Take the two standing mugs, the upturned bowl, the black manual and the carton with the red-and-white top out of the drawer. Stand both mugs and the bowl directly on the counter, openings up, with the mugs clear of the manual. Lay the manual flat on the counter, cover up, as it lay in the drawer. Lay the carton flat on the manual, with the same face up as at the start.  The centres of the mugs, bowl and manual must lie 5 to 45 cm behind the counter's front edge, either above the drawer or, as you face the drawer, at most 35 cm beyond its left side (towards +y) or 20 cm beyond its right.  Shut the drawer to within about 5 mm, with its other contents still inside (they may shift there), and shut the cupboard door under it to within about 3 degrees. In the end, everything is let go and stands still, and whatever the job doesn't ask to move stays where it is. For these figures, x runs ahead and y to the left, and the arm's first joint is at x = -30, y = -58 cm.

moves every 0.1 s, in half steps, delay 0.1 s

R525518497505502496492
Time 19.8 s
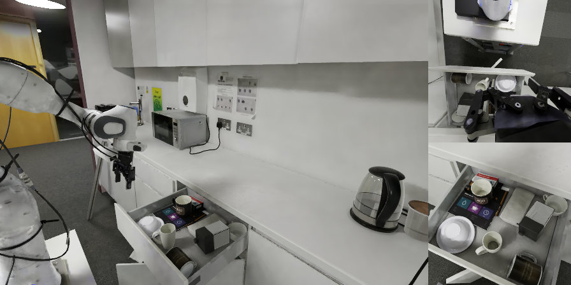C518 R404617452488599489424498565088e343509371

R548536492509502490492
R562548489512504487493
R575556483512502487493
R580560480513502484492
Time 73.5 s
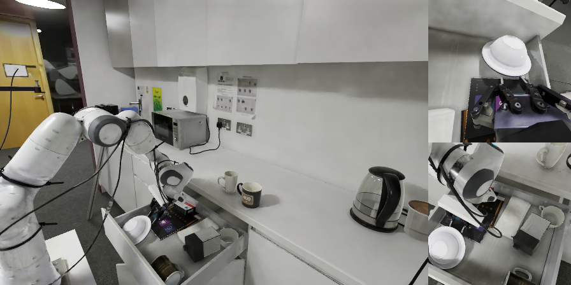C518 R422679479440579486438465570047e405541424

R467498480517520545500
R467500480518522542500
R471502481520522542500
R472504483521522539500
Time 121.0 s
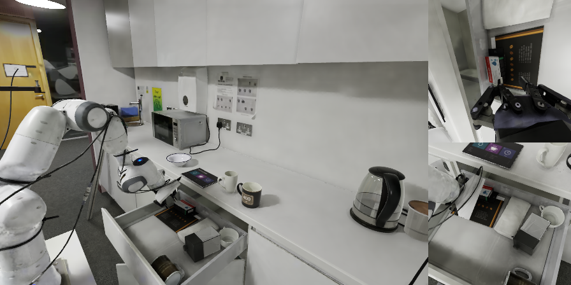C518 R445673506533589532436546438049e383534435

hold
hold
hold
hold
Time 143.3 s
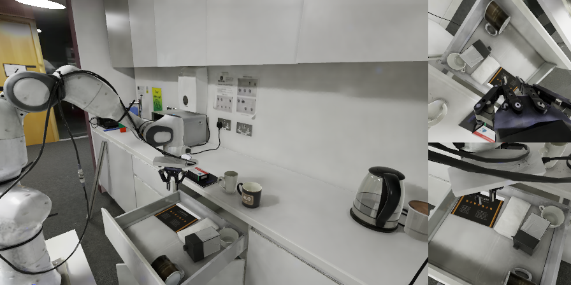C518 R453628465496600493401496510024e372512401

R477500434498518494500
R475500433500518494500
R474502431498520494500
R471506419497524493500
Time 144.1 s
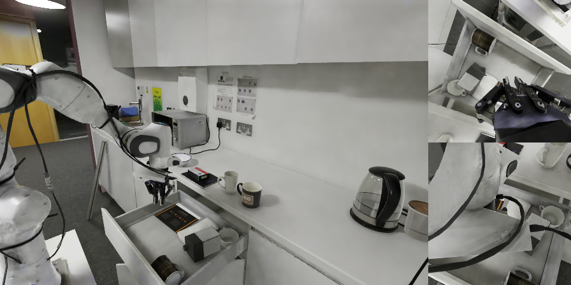C518 R442633445493599491405496530015e367508384

R486502435500518494500
R483502432500518494500e465498441
R481502428499520492500e460500440
R478506419497522493500
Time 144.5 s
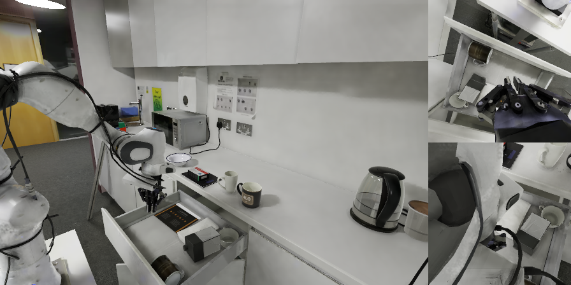C518 R437636434491599491409496540016e364508376

R485502437499518492500
R484500435499518492492
R481502432499520492492
R477506421497522493494
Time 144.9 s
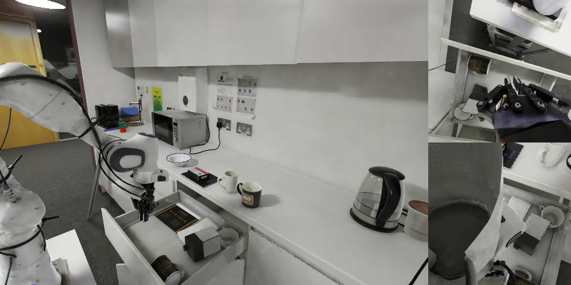C518 R432638424490599490413496549008e359508369

R485502437499518492500
R484502435499518492500
R483502432498520490500
R479506420496524491500
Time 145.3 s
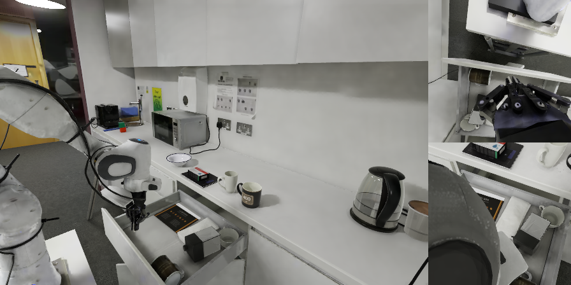C518 R426641414489599490419497558008e353509363

R487502437499518492500
R487510437499518492492
R488518434499520492492
R490524433497520493494
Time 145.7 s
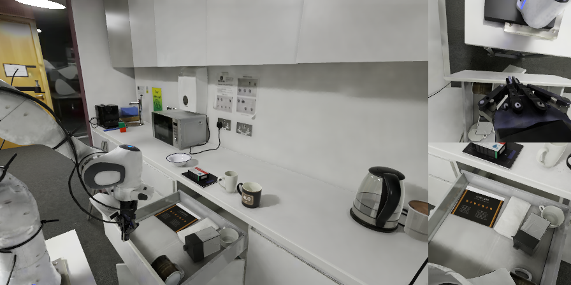C518 R421644405488599490425497566000e348511359

R500544449497516493500
R513558467497512493500
R520546480497506493500
R529550485494504496499
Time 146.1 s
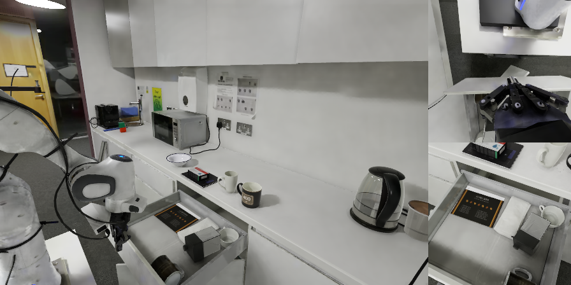C518 R418651401489599493430497571001e347511360

R534550489494502496499
R538550492494500496499
R534538494493500498499
R530532495493500498499
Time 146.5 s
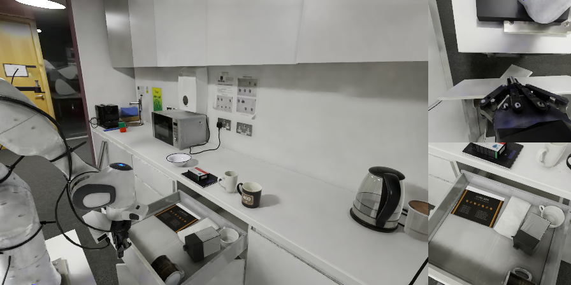C518 R419658400490599492430498571001e354509366

R533526496
R536522499
R538520499
R538520499
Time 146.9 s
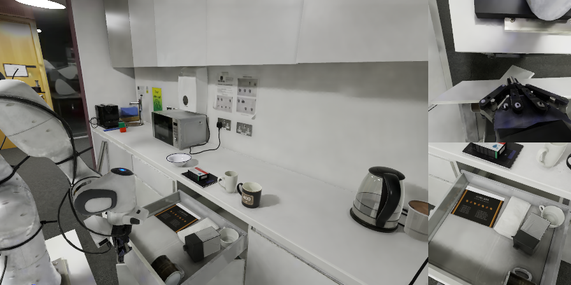C518 R419662401489599492430499572001e360508371

R538518499
R539518496
R539514496
R537510495
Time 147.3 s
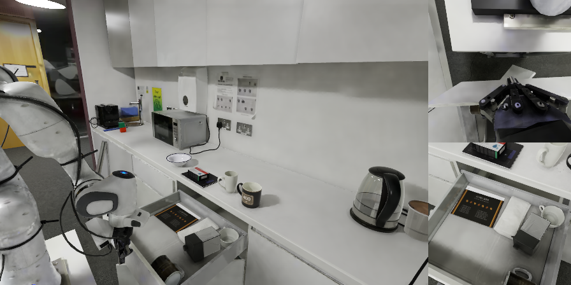C518 R419665401489599491431499573001e364508374

R537504495
R535500495
R535498495
R535498495
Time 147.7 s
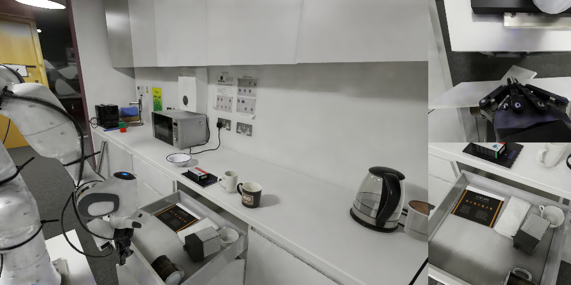C518 R420666401489599491431500573001e366508377

R528498496
R519500495
R509502496
hold
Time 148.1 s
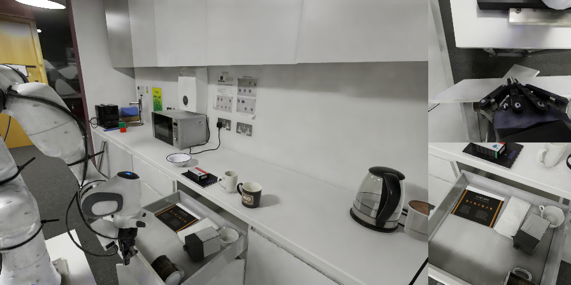C518 R424665401490599490430501572001e367508378

hold
hold
hold
hold
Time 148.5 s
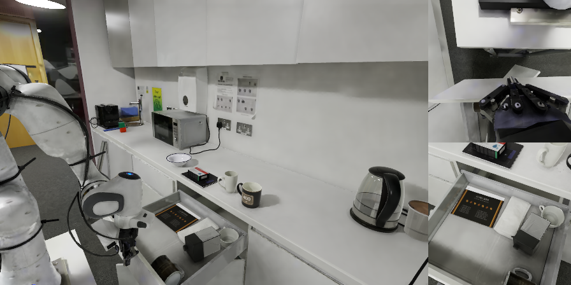C518 R424666400490599489430501572001e368508379

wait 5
R506498511
R513498518
R522498524
R527500526
R531502525
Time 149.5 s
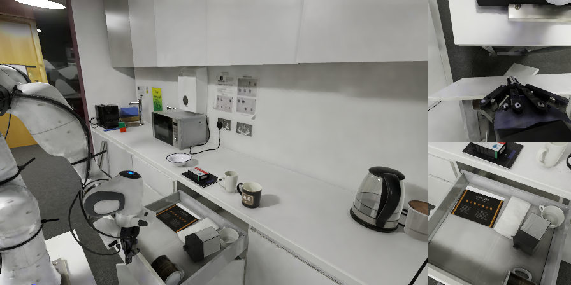C518 R426665404491599492431499572001e369508380

R532506522
R538508526497498499499
R547508534
R564506551501496491499
